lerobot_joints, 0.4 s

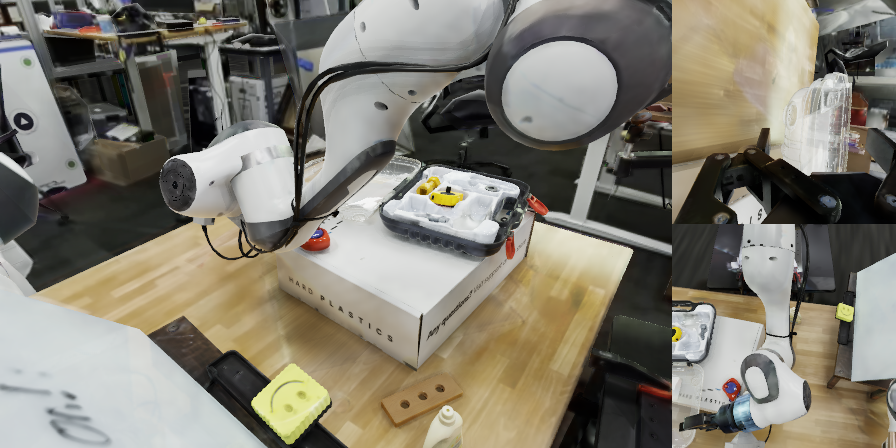R joints 10 62 -11 -66 -63 117 -148, 790 -166 159, 18 -88 -44, 5 -44 90, 84. Camera 276 455 538, 47 -73 -50, -85 -53 -3
{"j1.pos": 9.5, "j2.pos": 62.0, "j3.pos": -10.9, "j4.pos": -66.3, "j5.pos": -63.5, "j6.pos": 116.7, "j7.pos": -147.6, "grip.pos": 99}

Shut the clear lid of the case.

{"j1.pos": 6.2, "j2.pos": 65.9, "j3.pos": -11.4, "j4.pos": -62.3, "j5.pos": -63.8, "j6.pos": 119.4, "j7.pos": -148.8, "grip.pos": 99}
